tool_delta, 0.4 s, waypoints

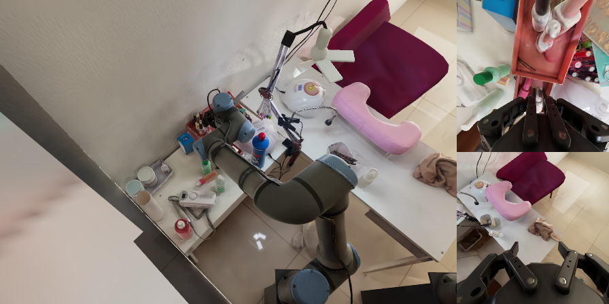R 931 864 415, 1 89 46, 100 0 -3, 87. L -17 1169 645, 4 100 -2, 56 0 83, 15. Camera 1281, -1 89 46, 100 1 0

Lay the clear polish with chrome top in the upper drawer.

R500500500500500500501 L500500522500498499485
